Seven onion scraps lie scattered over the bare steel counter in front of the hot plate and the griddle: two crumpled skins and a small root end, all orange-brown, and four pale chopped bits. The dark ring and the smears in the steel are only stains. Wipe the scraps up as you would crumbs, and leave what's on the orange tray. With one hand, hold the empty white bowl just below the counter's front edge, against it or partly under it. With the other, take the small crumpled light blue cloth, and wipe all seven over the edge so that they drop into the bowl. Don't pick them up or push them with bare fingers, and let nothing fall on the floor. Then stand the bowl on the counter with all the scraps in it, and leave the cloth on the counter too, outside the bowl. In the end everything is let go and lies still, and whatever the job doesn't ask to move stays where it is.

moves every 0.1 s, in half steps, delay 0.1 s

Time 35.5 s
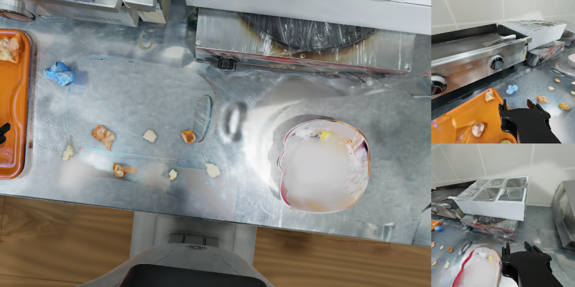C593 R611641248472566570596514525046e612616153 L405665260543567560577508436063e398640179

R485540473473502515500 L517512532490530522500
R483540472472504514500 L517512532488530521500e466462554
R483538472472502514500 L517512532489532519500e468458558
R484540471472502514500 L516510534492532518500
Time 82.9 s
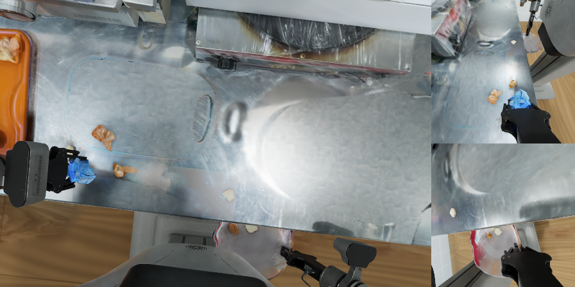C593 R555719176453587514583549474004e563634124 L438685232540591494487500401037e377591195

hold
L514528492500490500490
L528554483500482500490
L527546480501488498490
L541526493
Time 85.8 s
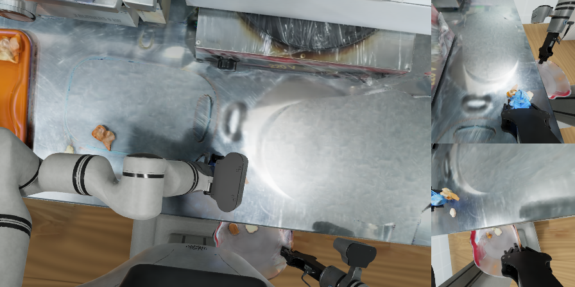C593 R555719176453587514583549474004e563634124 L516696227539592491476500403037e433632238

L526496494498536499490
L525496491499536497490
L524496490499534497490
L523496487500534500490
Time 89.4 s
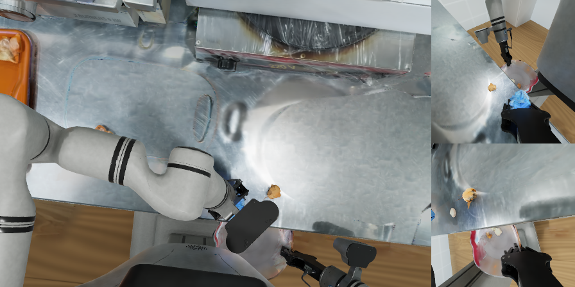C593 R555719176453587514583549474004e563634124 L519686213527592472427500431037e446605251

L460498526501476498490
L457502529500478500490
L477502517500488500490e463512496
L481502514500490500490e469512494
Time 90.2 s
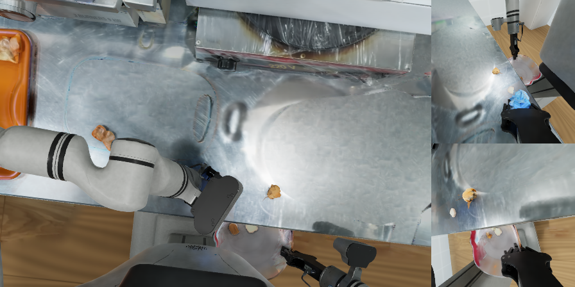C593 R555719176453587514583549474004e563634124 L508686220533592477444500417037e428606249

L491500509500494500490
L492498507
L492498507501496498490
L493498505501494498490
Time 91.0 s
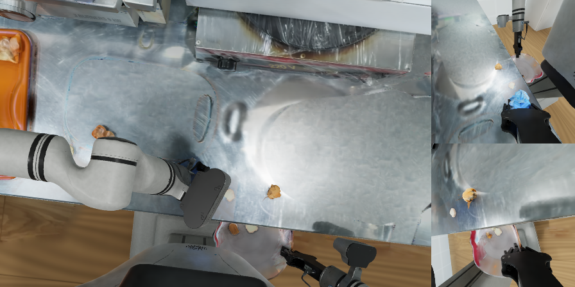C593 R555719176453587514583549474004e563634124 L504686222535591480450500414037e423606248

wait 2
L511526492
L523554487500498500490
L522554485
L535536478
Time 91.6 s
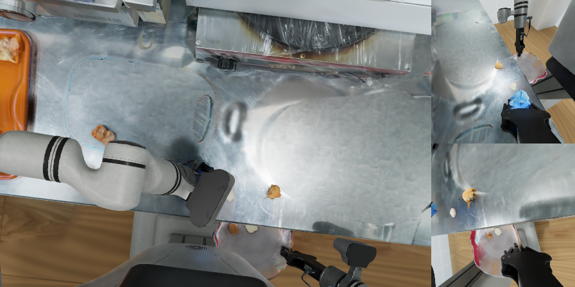C593 R555719176453587514583549474004e563634124 L507692221535592480450500413037e426610248

L548528471
L559514464498508499490
L561504463500514500490e573522497
L538504473502512501490e552518497
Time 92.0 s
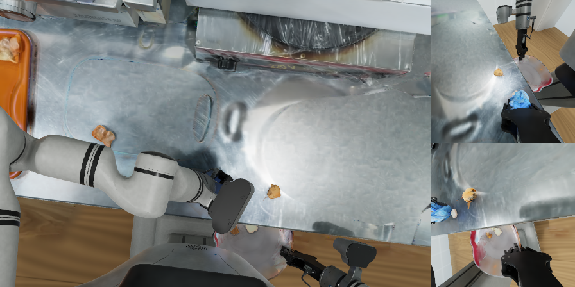C593 R555719176453587514583549474004e563634124 L517697216535591479449500414037e436615248

L531504473500522500490
L538504473501534503490
L540504465501536503490
L536504460499538502490
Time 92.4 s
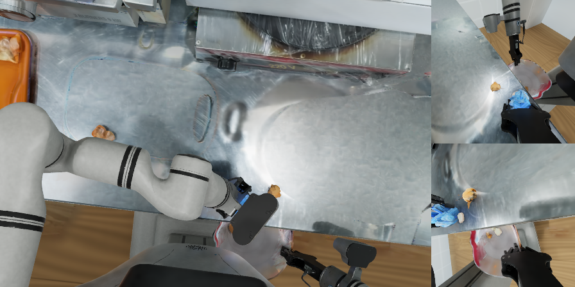C593 R555719176453587514583549474004e563634124 L526697211531591473433501425037e449616247

L529504459499536502490
L529504456501536503490
L526502453499538502490
L524502449497538501490
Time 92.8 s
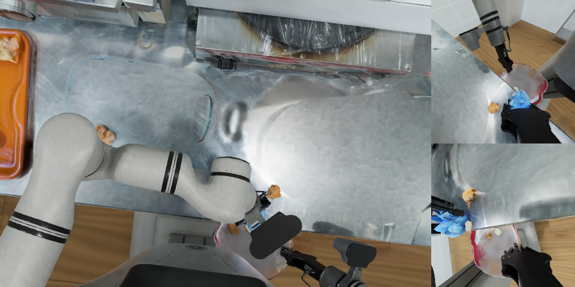C593 R555719176453587514583549474004e563634124 L533697203523591465416501446037e463616244

L520502443493530501490
L521502436489524499490
L517484445489514496490
L511468456486504497490e507484504
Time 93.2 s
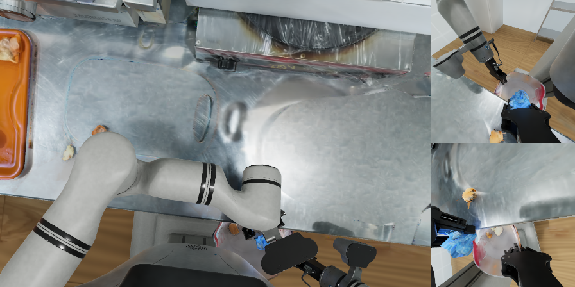C593 R555719176453587514583549474004e563634124 L539696192517588456407501464037e472616239

L496462503496498500490e497462519
L485464549510496503490
L480468562513496505490
L484478562511496504490
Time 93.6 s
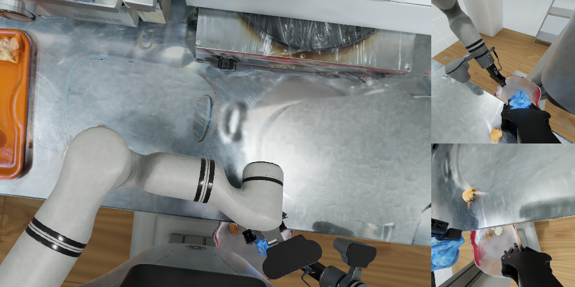C593 R555719176453587514583549474004e563634124 L537689194517588456407500463037e472610241

L490486568511496504490
L493488571509496505490
L496492544505498503490
L501496544
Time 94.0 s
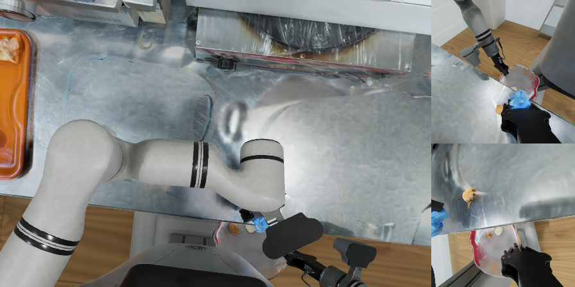C593 R555719176453587514583549474004e563634124 L535686208516591462408500461037e470605244

L506498560502498501490
L506500567504494502490
L505498541
L505498532
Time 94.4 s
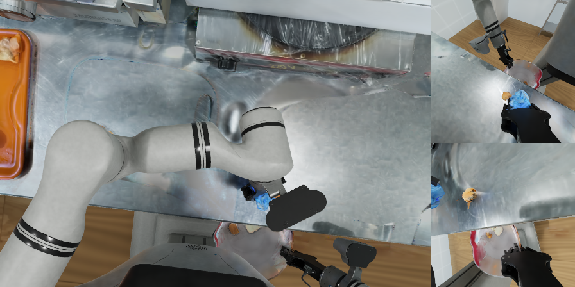C593 R555719176453587514583549474004e563634124 L536686220516592465409500459037e471604243

L503500531502500501490
L502500529
L504500523499498502490
L504500518
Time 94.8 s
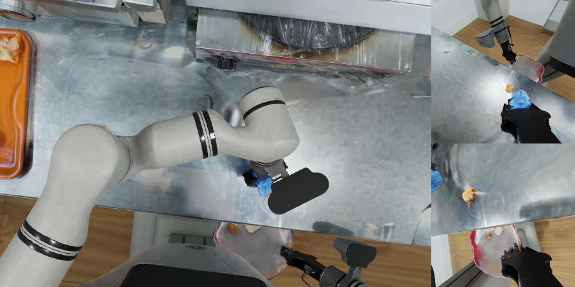C593 R555719176453587514583549474004e563634124 L537686227516592466409501458037e473603242

L502500513
L502498508
L502498505
L502500505
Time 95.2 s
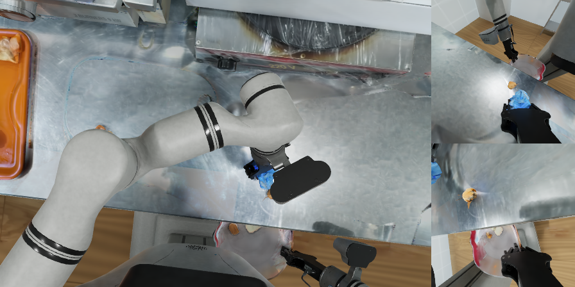C593 R555719176453587514583549474004e563634124 L538686230516592465410500457037e475603241

L502500505502500501490
L502500505
L501500507
hold
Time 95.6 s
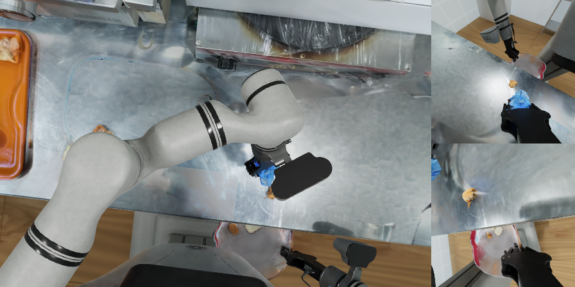C593 R555719176453587514583549474004e563634124 L538686232516593466410500457037e476602241

hold
L500500496
hold
hold
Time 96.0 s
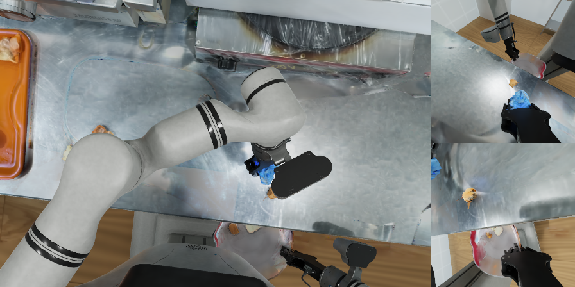C593 R555719176453587514583549474004e564634124 L538686232516593466410500457037e477603240

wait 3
R517500498 L509526489
R534500496 L515554476
R534500496 L511550481
R535498494 L513530473
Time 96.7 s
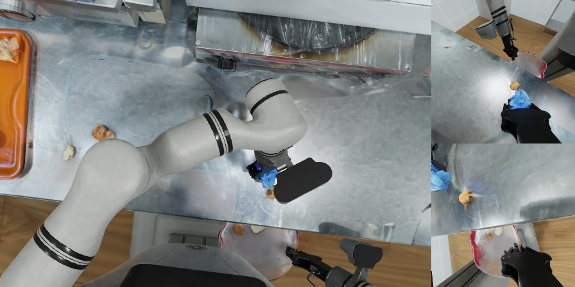C593 R559719176453587515583549474004e566634125 L540692229516593466410500457037e478605238

R545498493 L518520460
R552500492 L521512445
R550500493 L523506446
R530500496 L524502445495500497490
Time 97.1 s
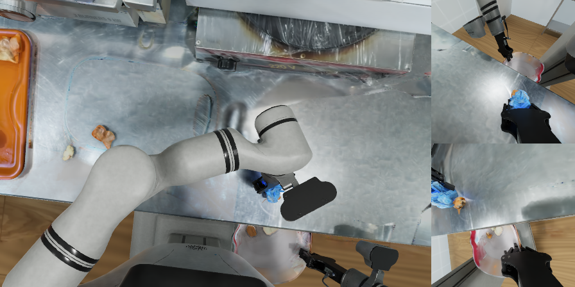C593 R568719174453587515583549474004e572633126 L544695219516593466410499456037e480608236

R509498500 L525500443489502494490
L525498443488500493490
L526500441489500494490
L526500441489500494490
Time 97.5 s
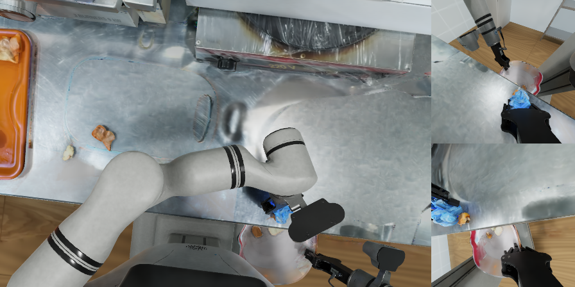C593 R571719174453587514583549474004e574633126 L549695207519590460410500457037e482610234

L524498440489500494490e509500491
L526496441489500494490e510498490
L526498444489500494490
L517482461493498496490
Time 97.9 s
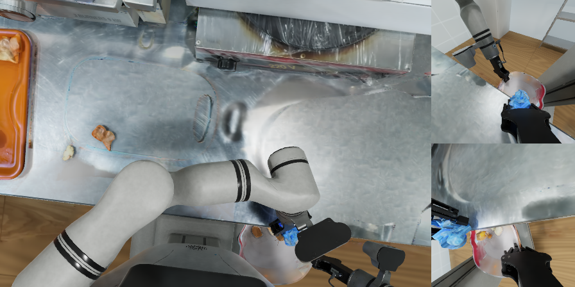C593 R571719174453587514583549474004e575633126 L554694195522585453410500457037e484611232

L509466480496500498490
L495466525508500502490
L478474556517498507490
L474478572523500508490
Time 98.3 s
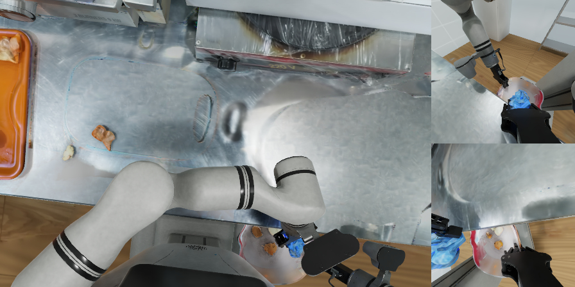C593 R571719174453587514583549474004e575633126 L554689193522586453410499457037e484608233

L486488547515500506490e501458510
L475494537507494504490e480468523
L459492546507488504490
L451492560508486502490
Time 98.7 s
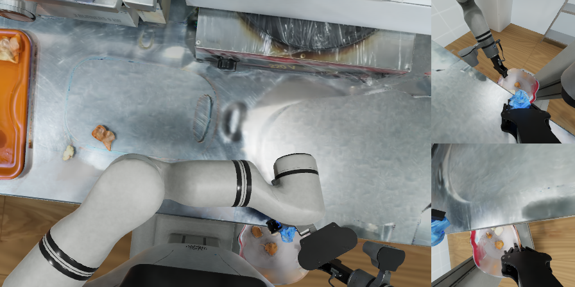C593 R571719174453587514583549474004e575633126 L548686202519590462411499455037e481600237

L472496542506492501490
L470500538504490500490
L453500540502486501490
L443502553502482501490
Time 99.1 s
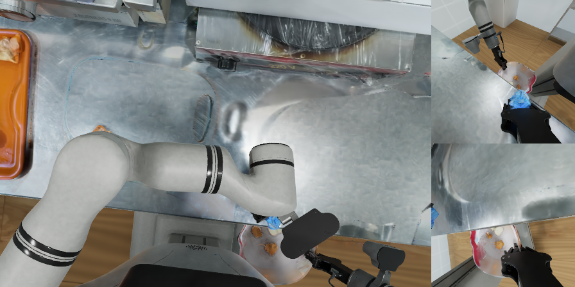C593 R571719174453587514583549474004e575633126 L540685210520592466415499448037e472597243

L466502536503488499490
L464502533503490499490
L451500539500486500490
L440502551502482501490
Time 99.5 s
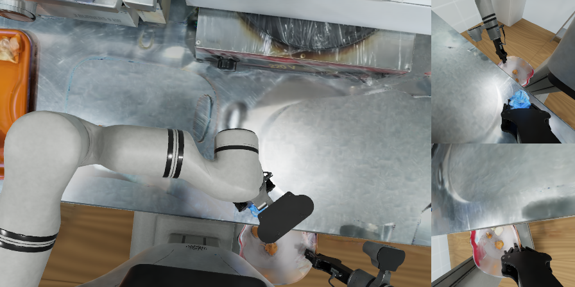C593 R571719174453587514583549474004e575633126 L531685216523592468419499441037e461596248

L464502533503488499490
L463502530503490499490e451506510
L448500533500486500490e433508509
L434502541502484501490
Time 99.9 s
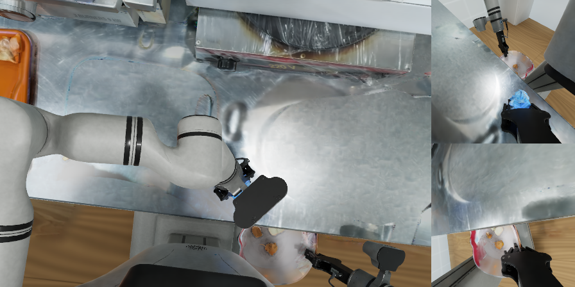C593 R571719174453587514583549474004e575633126 L521685223525592471425500434037e450595251

L459502528502490501490
L460502526500492500490
L444500526500490500490
L432502533500486500490
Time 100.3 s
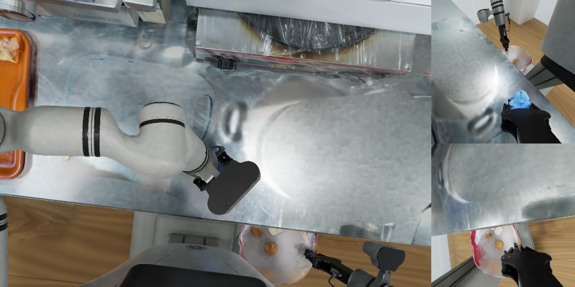C593 R571719174453587514583549474004e575633126 L511685228527593473430500429037e438595252

L458502522500490500490
L456502522500490500490
L441500520501490498490
L428502527500488500490e421508477
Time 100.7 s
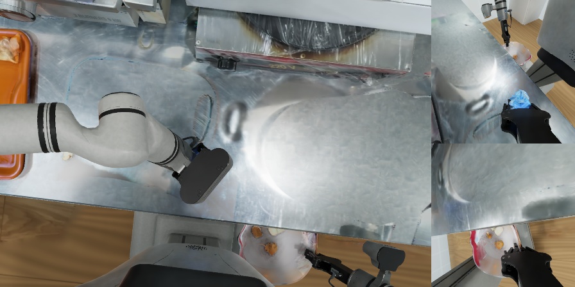C593 R571719174453587514583549474004e575633126 L500685232529593475435500424037e426594250

L457502520500492500490e452512483
L455504516500492500490
L441500520501492498490
L426502526500488500490
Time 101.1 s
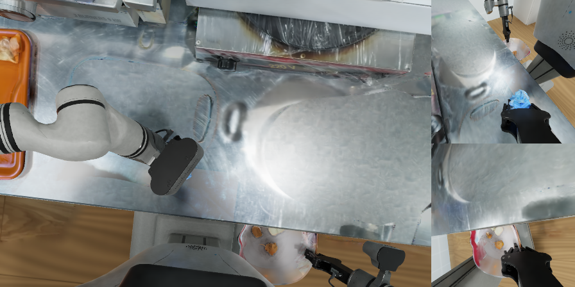C593 R571719174453587514583549474004e575633126 L490685236531592477439500421037e414595246

L455502516500492500490
L456502514499492502490
L442500518500490500490
L427502524500486500490
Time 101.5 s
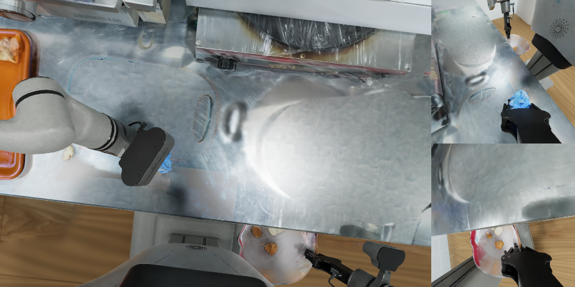C593 R571719174453587514583549474004e575633126 L479686240532592479443501418037e405593241

L456502514500492500490e465506472
L455502516499492502490e469508474
L439502519498490499490
L426502523499486502490
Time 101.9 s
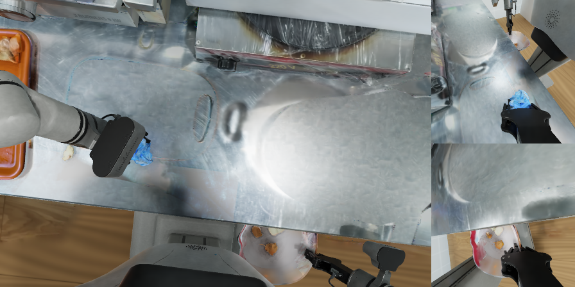C593 R571719174453587514583549474004e575633126 L468685243534592480448501415037e397593234

L454502513499490502490
L454502513500492500490
L439500519498490499490
L424502522497486501490
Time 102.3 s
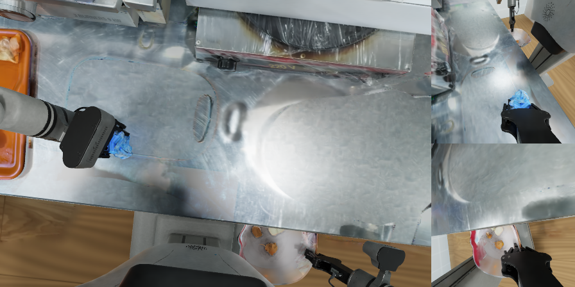C593 R571719174453587514583549474004e575633126 L457686247535592482453501412037e391592228

L455500512500492500490
L455502512500492500490
L442500518498490499490e482510474
L429502520497488501490e482510474
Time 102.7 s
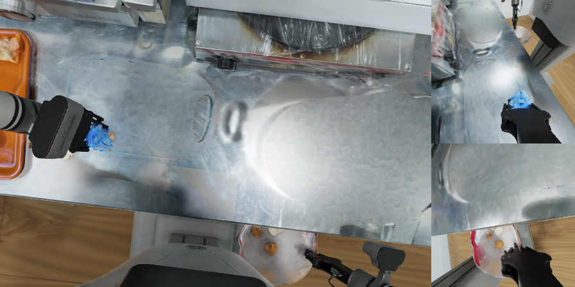C593 R571719174453587514583549474004e575633126 L446685250537592484458501409037e388591223

L454504509498494499490
L464502507500494500490
L463500509500494500490
L463500509499494502490
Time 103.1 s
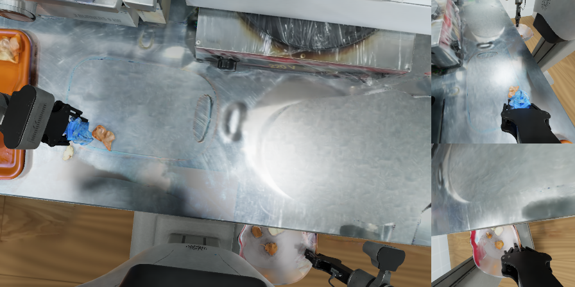C593 R571719174453587514583549474004e575633126 L437686253538591485462501407037e386592220

L471500507499494502490
L476500507
L479502505500496500490
L482502504
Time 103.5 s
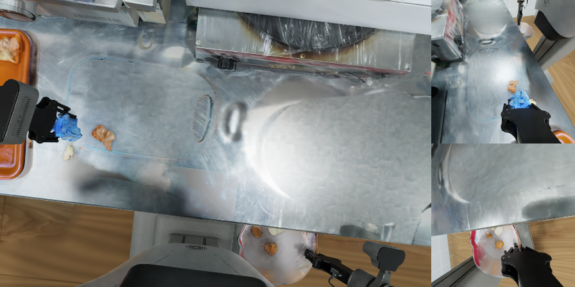C593 R571719174453587514583549474004e575633126 L432686255538592486465500406037e385592219

L485500503
L487500502
L487500502498498499490
L487502502
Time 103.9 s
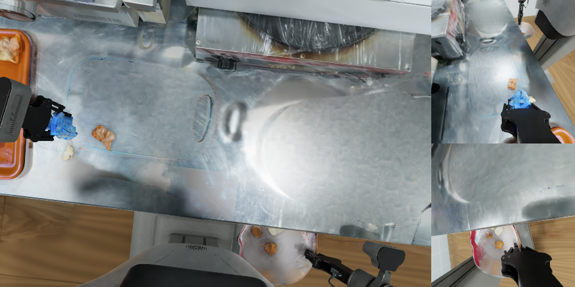C593 R571719174453587514583549474004e575633126 L429686256538591486466500406037e385592219

L490502501
L496500500
hold
hold
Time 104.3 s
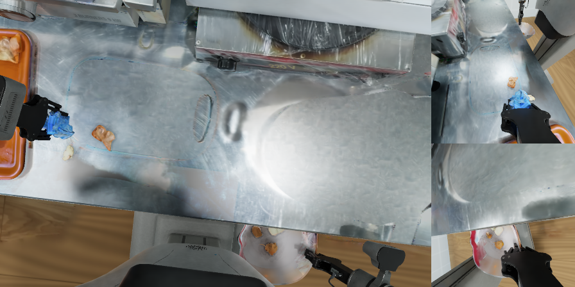C593 R571719174453587514583549474004e574633126 L428686256538591486467500406037e385593219

hold
R483500502 L510528494500492500490
R466500504 L521554487500484500490
R464502503 L519552483500488500490
R464502503 L533530486
R456502505 L552520485
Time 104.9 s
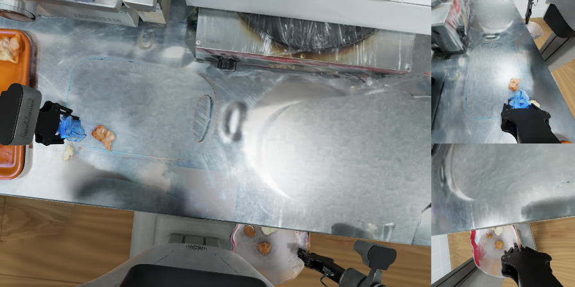C593 R565719175453587514583549474004e571633125 L432694254540591489474500403037e384596217

R449502506 L564510483
R453502506 L566504484
R468500505 L546500491
R487500502 L544500490e508514511
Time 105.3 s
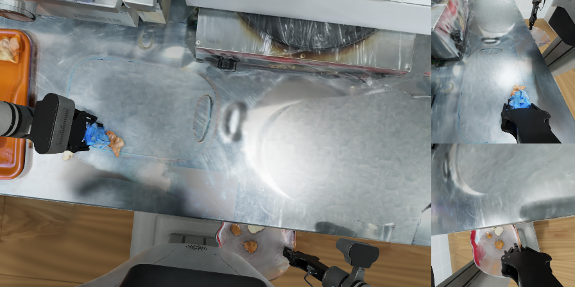C593 R556719176453587514583549474004e565634124 L445695250540591489475500403037e385597219

L557502488e512518516
L568500485
L565500486
L568500485
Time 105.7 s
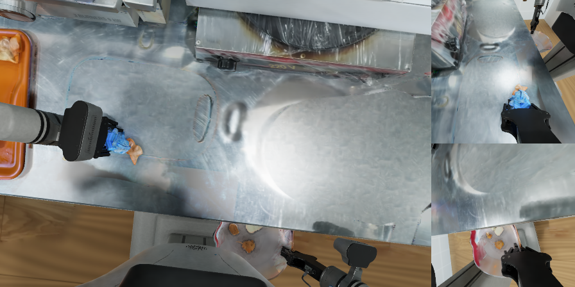C593 R555719176453587514583549474004e563634124 L456695247540591489475499403037e388600223

L567500487
L568500485
L569500483
L568500485e534530530
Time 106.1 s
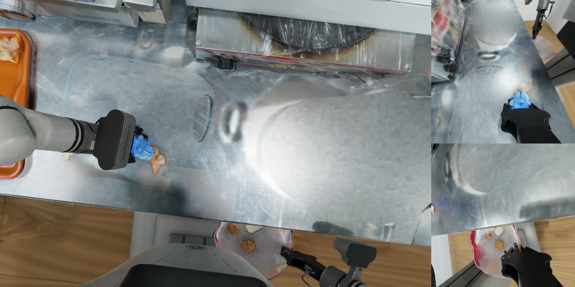C593 R555719176453587514583549474004e563634124 L470696243539591489476499403037e393602229

L568500485e538534530
L569500483
L566498484
L565500481502514501490
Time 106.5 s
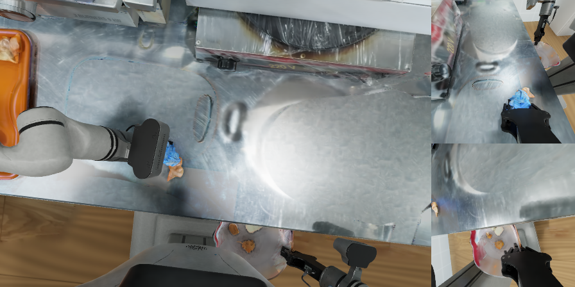C593 R555719176453587514583549474004e563634124 L484695240540591490476500403037e401608236

L569500479502524501490
L562500482500524500490
L560500478500524500490e564522524
L561500472500526500490e570524523
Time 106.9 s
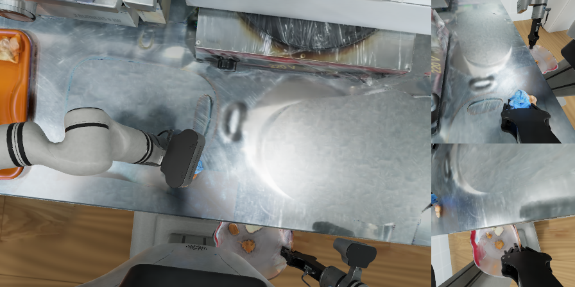C593 R555719176453587514583549474004e563634124 L497695236537591484462500408037e414611243

L558498473501526498490
L556498469500526500490
L559500464500530500490
L543500471500524500490
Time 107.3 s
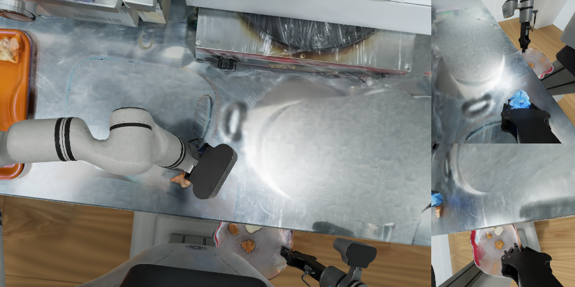C593 R555719176453587514583549474004e563634124 L509695230534591478445500417037e428614247

L541500468500524500490
L547502460500530500490
L538500464500522500490
L535500465499520502490
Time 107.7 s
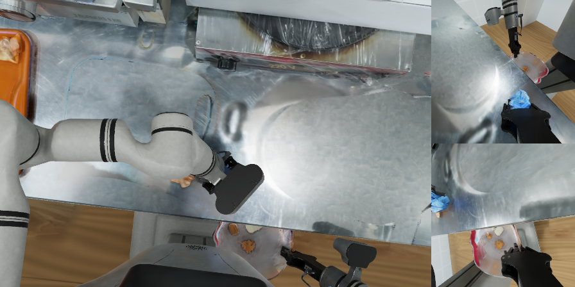C593 R555719176453587514583549474004e563634124 L519695223530591472430500429037e442614248

L543500455499526502490
L539498455500524500490
L533500452500524500490e556508485
L538500448500526500490e563508480
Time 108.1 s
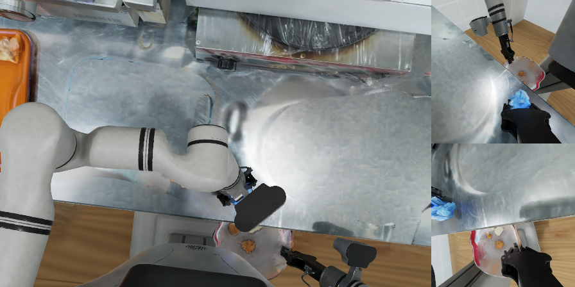C593 R555719176453587514583549474004e563634124 L526695215524591467419500441037e454614247

L535500449500524500490
L530500446500520500490
L531500439500520500490
L524500452500516500490
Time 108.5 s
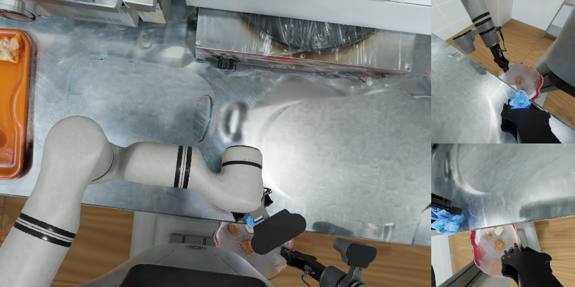C593 R555719176453587514583549474004e563634124 L533695204518591463411500455037e465615243

L523498451495508497490
L526498441489502494490e519500490
L519498458491500495490e514492496
L514488471491500495490
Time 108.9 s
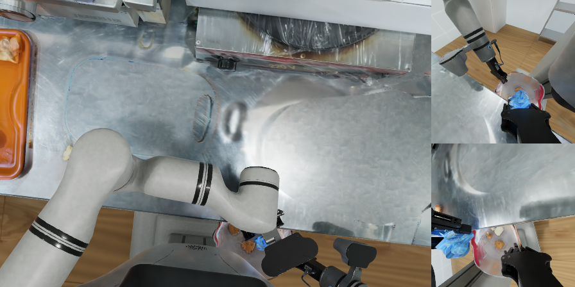C593 R555719176453587514583549474004e563634124 L538695193518589458408500460037e471615240

L516476468488500493490
L502470501496500498490
L481470542509500505490e494456519
L477470563515500506490e492446523
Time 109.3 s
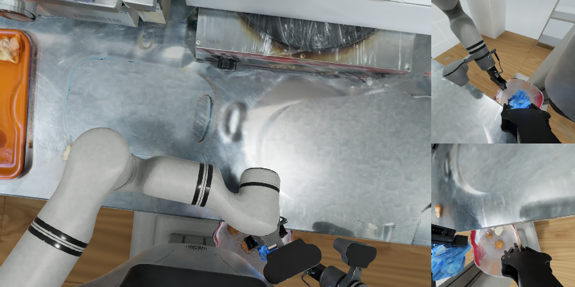C593 R555719176453587514583549474004e563634124 L539690191520587454408500460037e471613241

L471480564513494505490
L467488564509488505490
L464492569509486505490
L478496545507490504490
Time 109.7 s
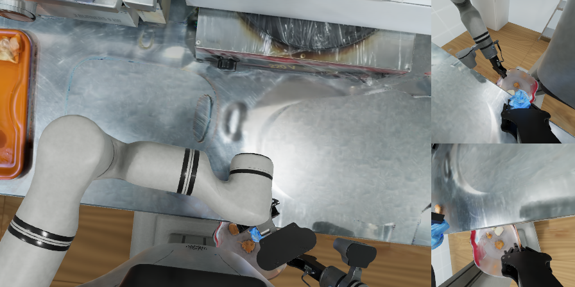C593 R555719176453587514583549474004e563634124 L533686203518591462411499455037e466606245

L476500544504486502490
L466500554502480501490
L460502569504474500490
L476502539503484499490
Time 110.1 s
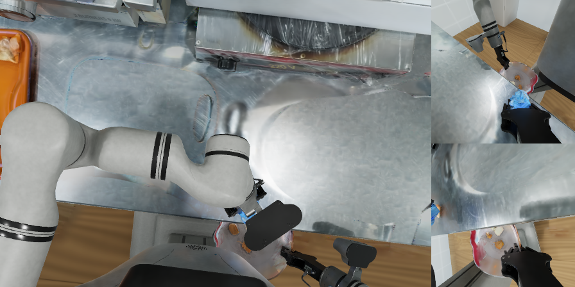C593 R555719176453587514583549474004e563634124 L526685213521592467417499445037e457604249

L469502535502486501490
L456500542502482501490
L444504556504478502490
L466502536502484501490e452510501
